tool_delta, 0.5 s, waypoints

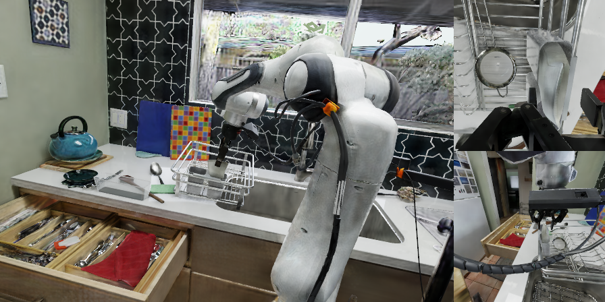R 0 325 967, -25 97 7, -6 6 -100, 52. Camera 500, 3 28 96, 99 -10 0

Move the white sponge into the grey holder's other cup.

R508499527500500500501
